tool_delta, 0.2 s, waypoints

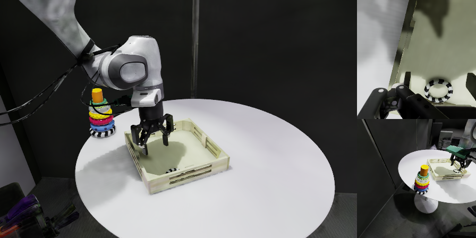R -75 446 630, 7 99 -12, 77 2 64, 77. Camera 522, 0 47 88, 100 0 0

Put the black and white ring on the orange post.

R468508523500498511499
